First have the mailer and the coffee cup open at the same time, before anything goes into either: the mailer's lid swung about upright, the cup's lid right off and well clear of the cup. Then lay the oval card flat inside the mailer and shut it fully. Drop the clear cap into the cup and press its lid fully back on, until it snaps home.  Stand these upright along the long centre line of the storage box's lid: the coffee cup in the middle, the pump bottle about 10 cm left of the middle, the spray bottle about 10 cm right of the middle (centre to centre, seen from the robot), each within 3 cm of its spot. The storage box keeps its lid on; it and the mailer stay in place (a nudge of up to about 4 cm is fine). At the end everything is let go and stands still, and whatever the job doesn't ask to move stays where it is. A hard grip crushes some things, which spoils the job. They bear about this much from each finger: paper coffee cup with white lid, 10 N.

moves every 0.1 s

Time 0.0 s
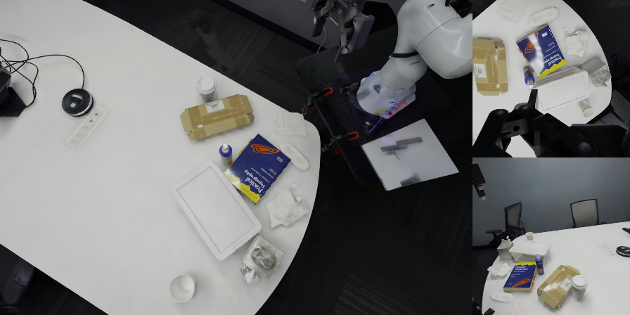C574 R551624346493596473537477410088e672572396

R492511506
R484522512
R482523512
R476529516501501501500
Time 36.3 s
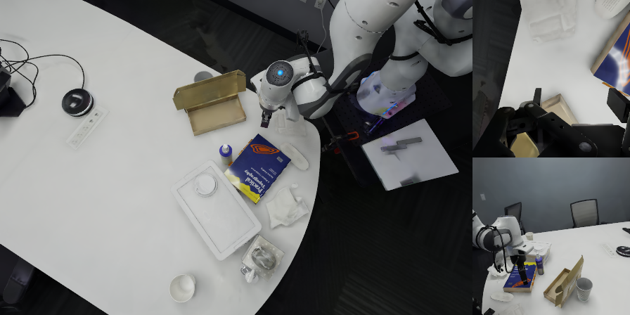C574 R533735361503599514476514404079e594576357

R528511474497512504500
R529513473497513504500
R532517470497514504500
R526514477498511504500
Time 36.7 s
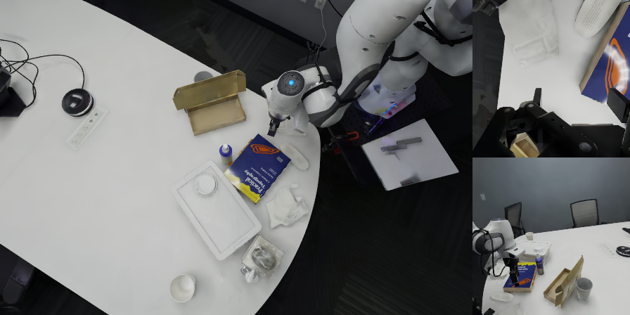C574 R541739353503599511466511407079e595576354

R526516476498512504500
R527516475498513504500
R531518472498514504500
R525515478498512504500
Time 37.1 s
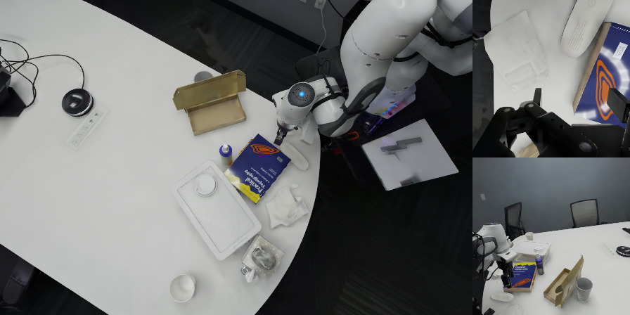C574 R549743345504600508457509410079e594578350

R526516478498513504500
R527517477497515504500
R530519475497517504500
R532521473496521504500
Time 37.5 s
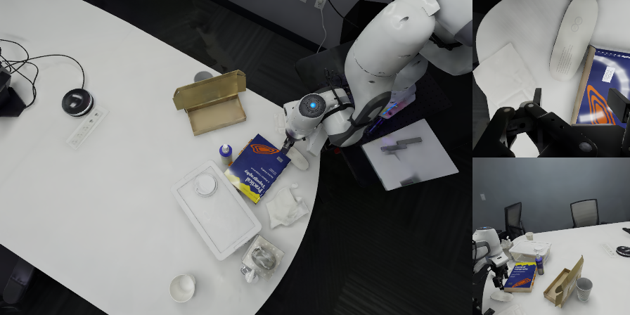C574 R557748336503600505445506416079e593581346

R532523474496524504500
R522518484497520504500
R520520486498514503500
R518521487498510503500
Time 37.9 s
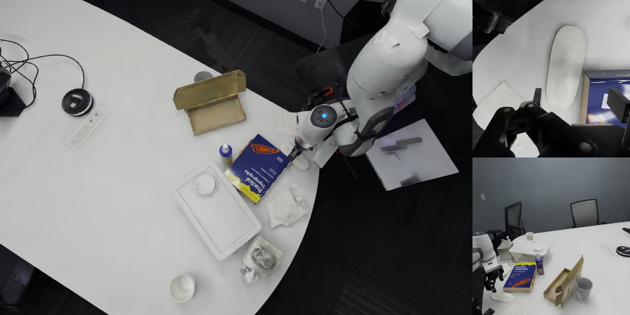C574 R566754329503600502433503426079e590586341

R518521485499508503500
R516521486499507503500
R509516490499506503500
R505515493500506503500
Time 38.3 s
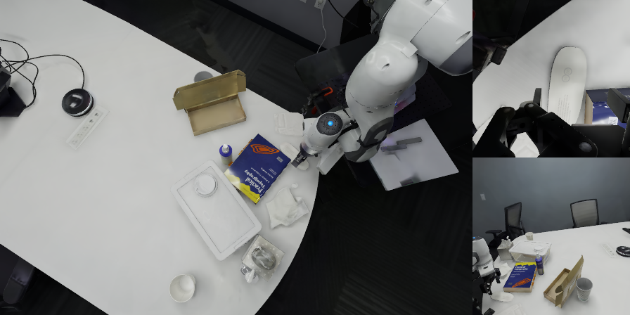C574 R571759324503600501430503428079e587591337

R503514496500505503500
R502514497500505504500
R502513497500505504500
R502513497500505503500
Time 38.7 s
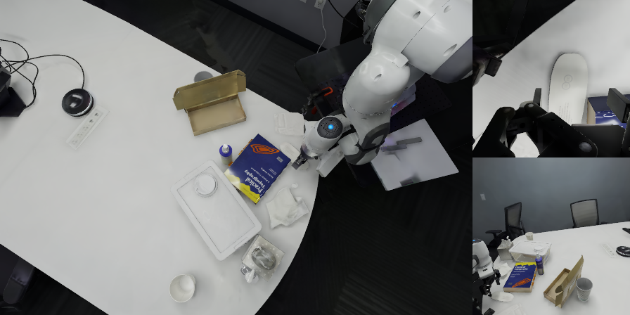C574 R572763323503600500429502430079e585594335

R502512498500504503500
R501511498499504503500
R501510498499504504500
R501507499500504503500
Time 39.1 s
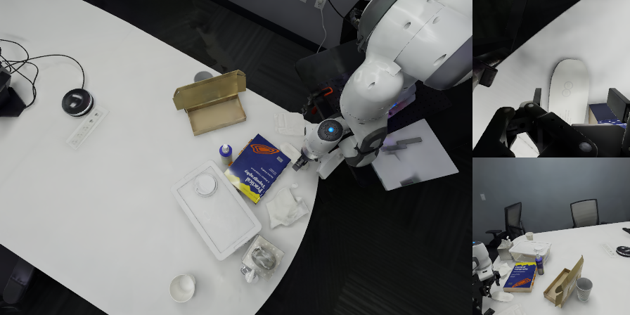C574 R573766322503600500428502431079e584597334

R500505500500504503500
R498502501500503503500
R498501501500503503500
R498500502500503503500
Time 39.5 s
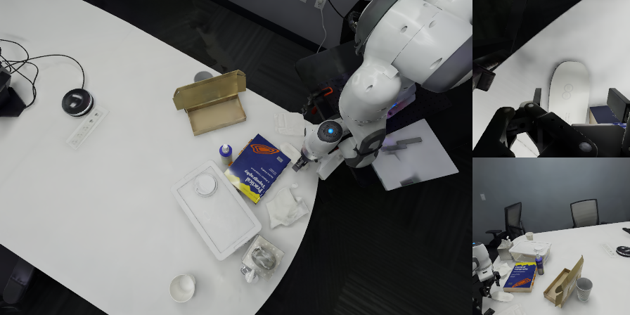C574 R573767321503600500427502431079e583599333

R499500502500503503500
R500500502500502503500
R501500503
R502499502
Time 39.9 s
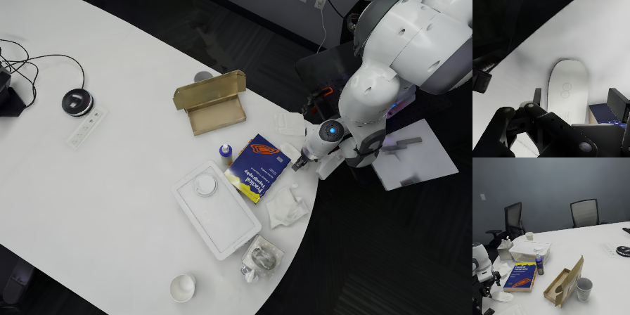C574 R573767322500600500426500433079e583599332

R502499502
R500498501
R499498502
R498499502
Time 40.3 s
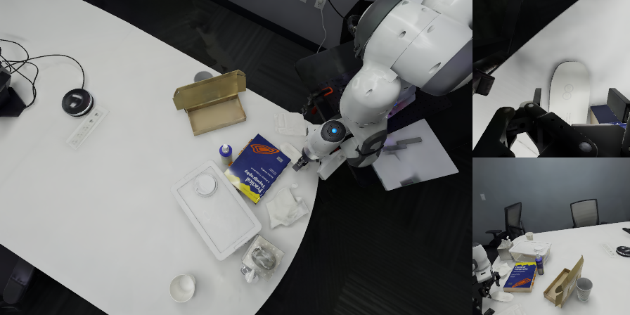C574 R573767322500600500426500433079e583600332

R498499502
R499499501
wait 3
R500509500500500500500
R500517499500501500500
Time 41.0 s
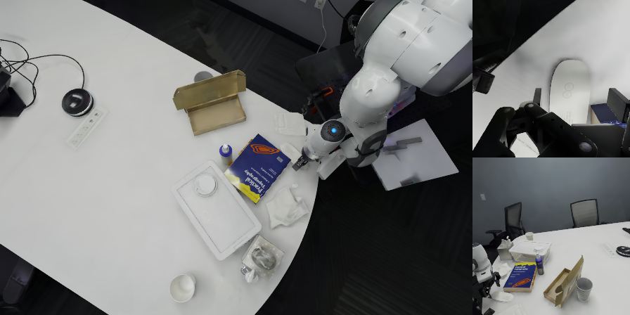C574 R573767322500600500426500433079e583600332

R500523499
R499522498
R499521498
R498518497
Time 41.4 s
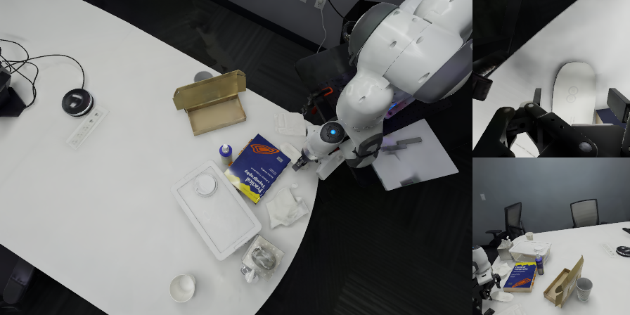C574 R573771323500600501426500433079e581604330

R498515497499502499492
R498514497499501499492
R497512497499501499491
R498511497
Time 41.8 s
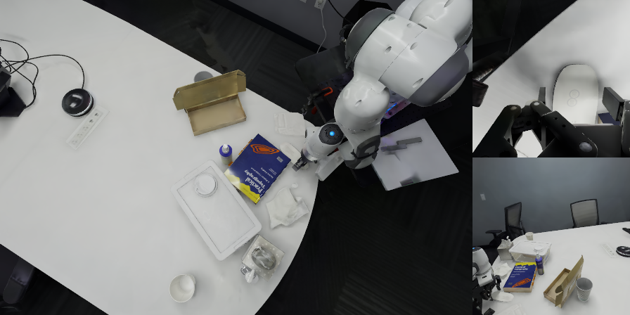C574 R574773322500600501425501433069e581606330

R498510497499501500493
R498509498
R498508498499501500494
R498507497
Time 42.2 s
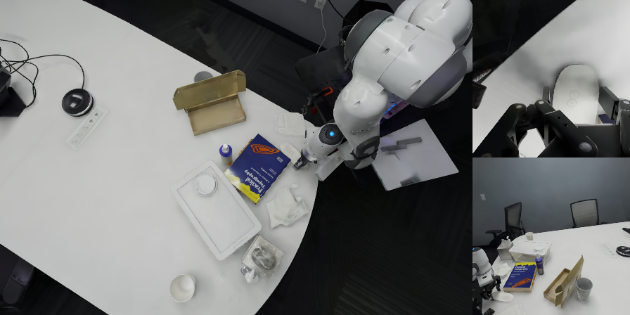C574 R573773322499600501425500433061e580606329

R498507497499501499495
R498506498
R499505499499501499495
R500503499
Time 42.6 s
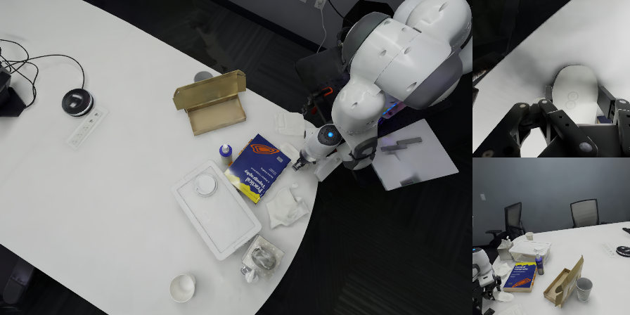C574 R573775322499600501425500434056e579608329

R501501499499500499494
R501501499
R501498499500500499489
R501494499500500500489
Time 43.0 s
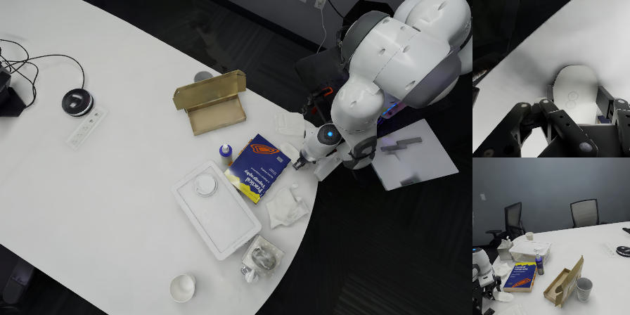C574 R573774322500600500425500434055e579607330

R501490499500500500489
R501486499
R501486499
R501486499
R502487499
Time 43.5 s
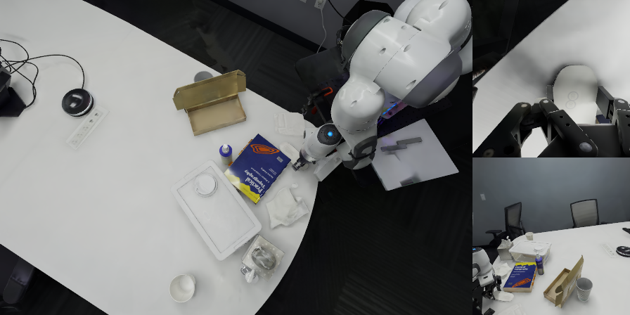C574 R572774322499600500425499434054e579607330

R503488500
R504489501
R504491501
R504495500
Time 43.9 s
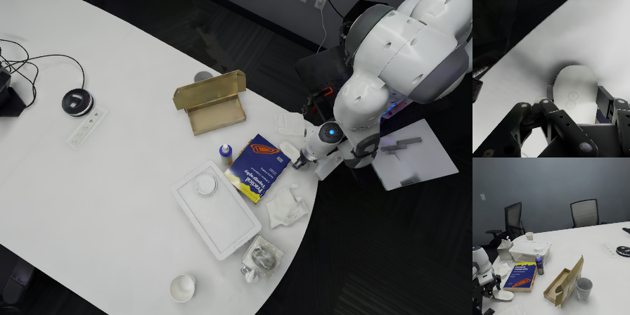C574 R572771322499600500425499434054e580604331

R504498500
R502501499
R501502499
R500503499
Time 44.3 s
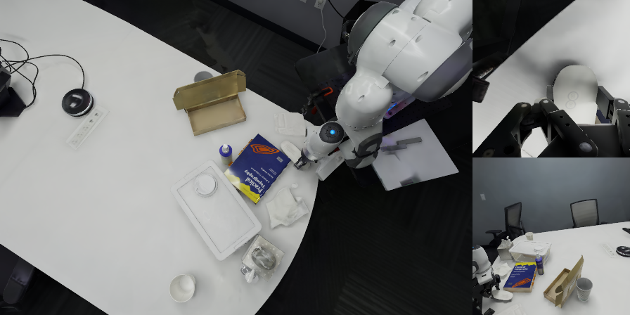C574 R573770322500600500425500434054e581603331

R499502499
R498502500
R498502500
R498502500
R498502500
R498502500
R499502500
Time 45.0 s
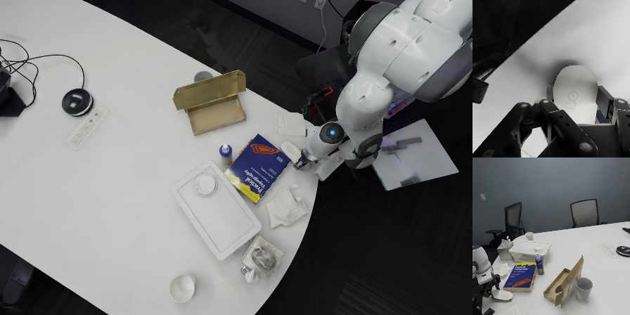C574 R573770322500600500425500434054e581603331

R499502501
R500502501
R500502501
R503500501
R507498502
R507484501
R507471501
R500460504500497500490
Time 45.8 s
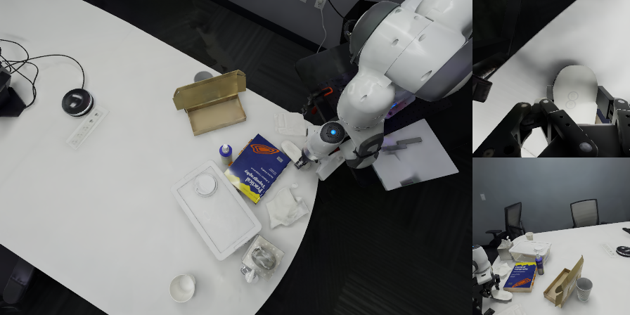C574 R574769322500600501424500435054e582601331

R493452508500494499490
R482453516501490499490
R473457524501486500490
R476467523501487500490
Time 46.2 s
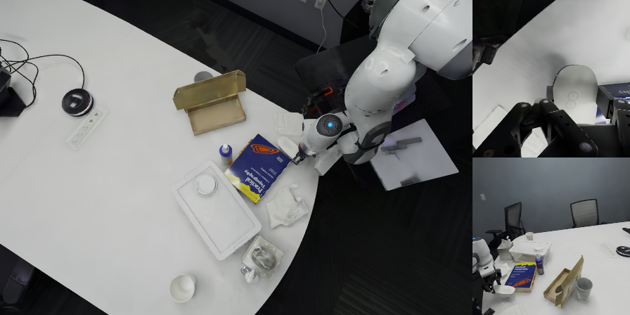C574 R567759325500600501429501430054e587591336

R475474525501484500490
R473478526502481499490
R473481526502481499490
R468482527501481499490
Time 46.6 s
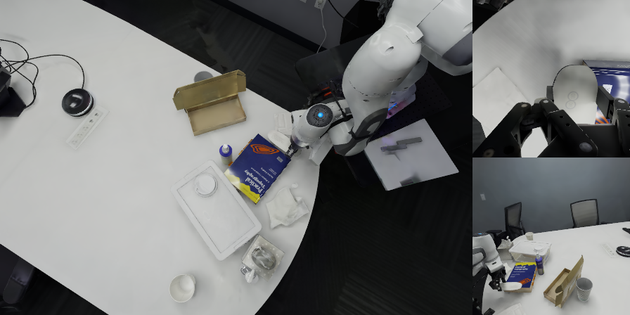C574 R559754332500600504440503420054e589586341

R465483526501482499490
R461484527501482499490
R469486522501486499490
R468488521501486499490
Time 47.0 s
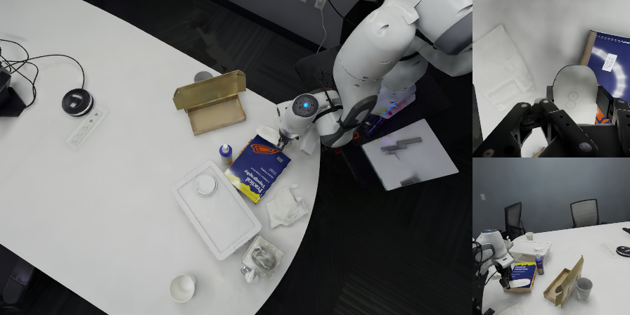C574 R549751340501600505451505413054e588585346

R467489522501485499490
R463489525501483499490
R469490522500486499490
R468492524501486499490
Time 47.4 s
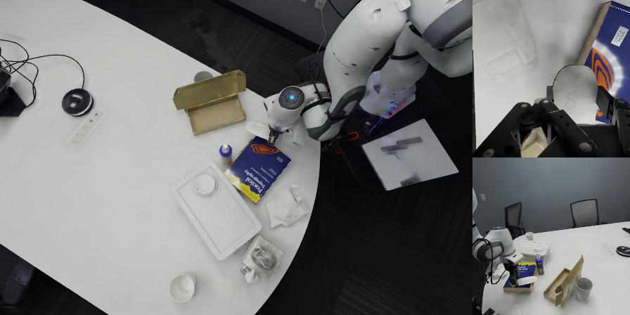C574 R539749346501600506462506408054e586584350

R466493525501485500490
R462494527501483500490
R469496522501486500490
R467499524502486499490
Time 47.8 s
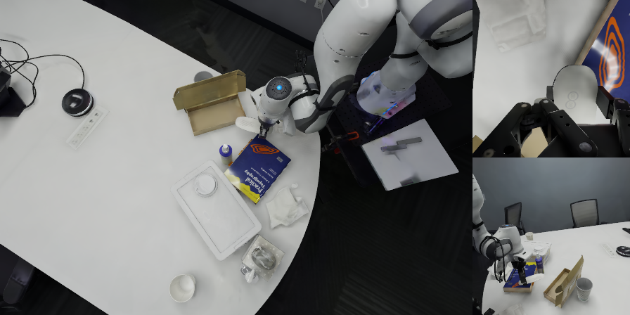C574 R530747353500600507473507404054e583585355

R465502525502485499490
R461505528502483499490
R467506524502486499490
R466508524502485499490
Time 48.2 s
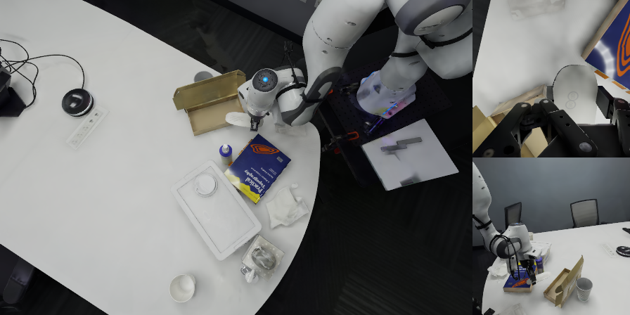C574 R520747360500600509485509402054e580587359

R465510523502484499490
R460511524502483499490
R467510519501486499490
R466513520502484499490
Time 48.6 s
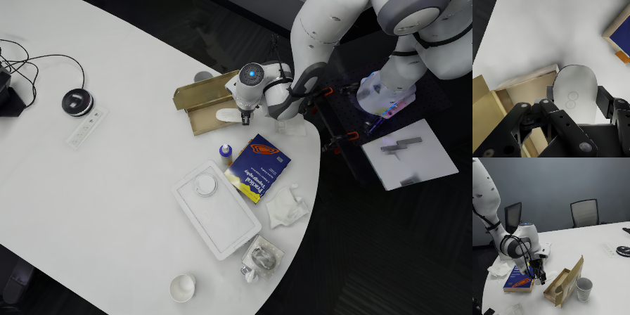C574 R510748367499599511497510401054e576590362

R465516521502481499490
R464517521502481499490
R463522523502481499490
R463527524502482499490
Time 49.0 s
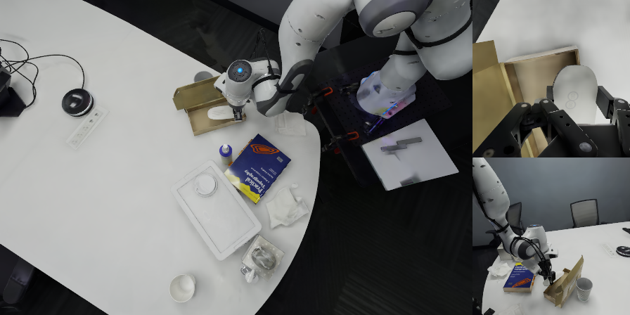C574 R501751374498599512513513402054e571596366

R466528521501484499490
R471534517501487500490
R476536512500489500490
R481535509500491500490
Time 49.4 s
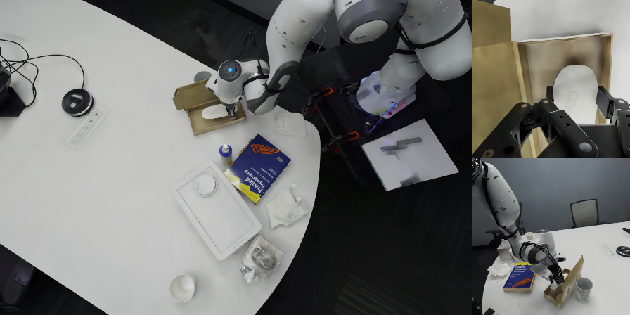C574 R494759380498599513522514403054e565604369

R483532506500492500490
R485526505500494501490
R488522503500494501490
R490519502500495501490
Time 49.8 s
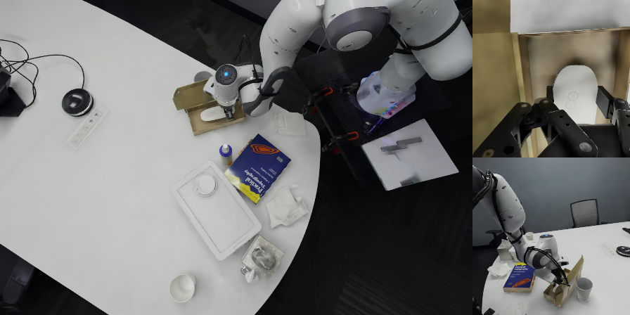C574 R492766381498599514525514404054e562611370

R492516501499495501490
R493515501499495502490
R494514501499495502490
R494513501499495502490
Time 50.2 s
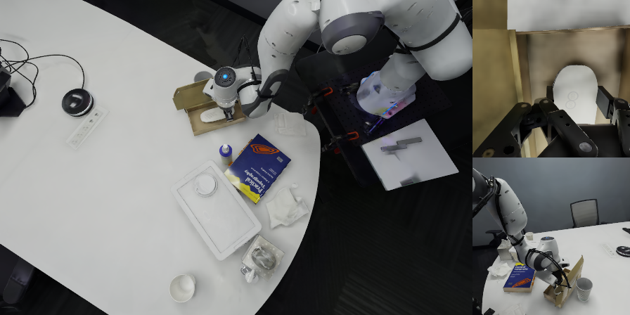C574 R491769382499599514526514404054e561613370

R494513501499495502490
R494510500499496502490
R494508500499496502490
R494506499499496502514
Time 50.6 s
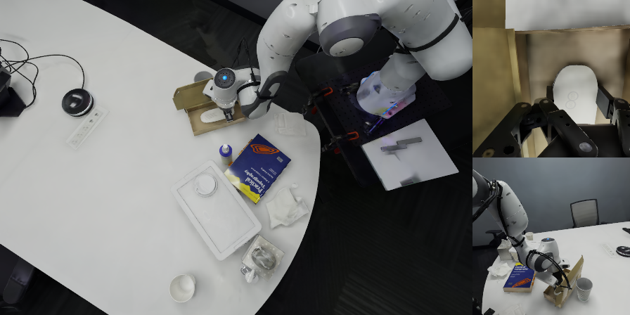C574 R491771382499599514526514405054e560615370

R495505499499496502512
R495505499499496502512
R496505499499496502500
R496504500499497502500
